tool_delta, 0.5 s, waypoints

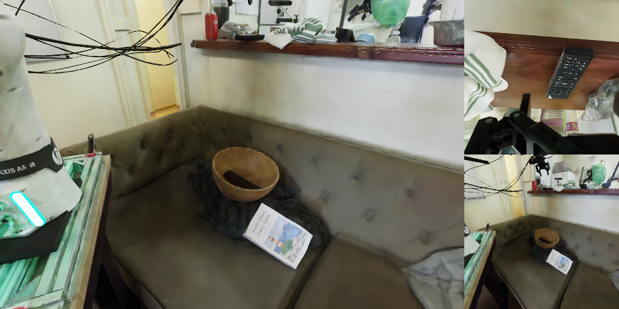R 35 -82 1077, 31 82 48, -85 1 53, 87. Camera 391, 0 49 87, 100 1 0

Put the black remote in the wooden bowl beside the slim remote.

R474529630513484518493
